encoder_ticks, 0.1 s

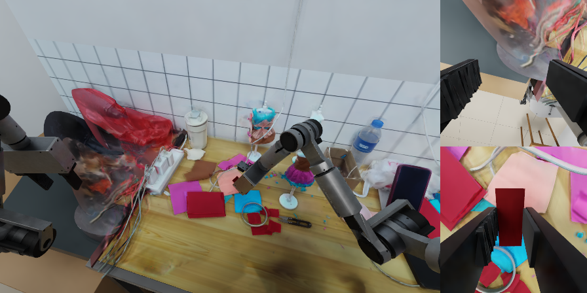R joints 147 -94 -93 -77 19 99 -13, 557 -77 68, 28 27 -92, 75 -66 3, 26. L joints 38 83 -99 -111 -24 148 -33, 481 440 170, 8 0 -100, 1 -100 0, 72. Base. Camera 128 2 648, 73 0 -69, 0 -100 1
3722,978,994,1167,2262,3169,1904,26,2483,2992,926,783,1777,3734,1676,72,0,0,2048

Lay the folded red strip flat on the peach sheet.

3733,936,1029,1227,2195,3116,2005,23,2483,2992,926,783,1777,3734,1676,72,0,0,2048
